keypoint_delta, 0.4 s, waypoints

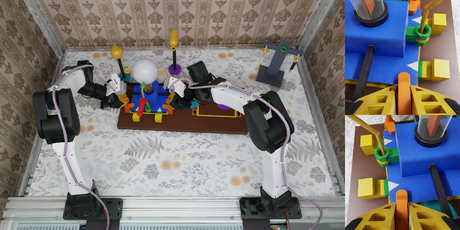R -32 866 558, -75 65 14, 20 1 98, 8. L -215 873 568, 75 66 6, 8 -1 -100, 10. Camera 959, -2 87 50, 100 3 0

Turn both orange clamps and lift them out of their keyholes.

R494488475516495579527495557 L502494483493496578481494555
